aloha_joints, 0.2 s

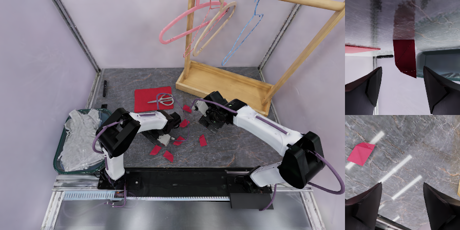R joints 34 86 64 -48 9 -22, 269 -160 122, 36 9 -93, 78 -58 25, 64. L joints -43 110 62 -53 -37 72, 285 211 52, 29 54 -79, -87 49 1, 63. Camera -99 27 857, 49 4 -87, 3 -100 -3
[-0.759, 1.917, 1.080, -0.926, -0.638, 1.265, 0.75, 0.600, 1.501, 1.120, -0.838, 0.149, -0.378, 0.75]

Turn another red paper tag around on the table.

[-0.779, 1.850, 1.156, -1.080, -0.622, 1.228, 0.76, 0.600, 1.501, 1.120, -0.838, 0.149, -0.378, 0.76]
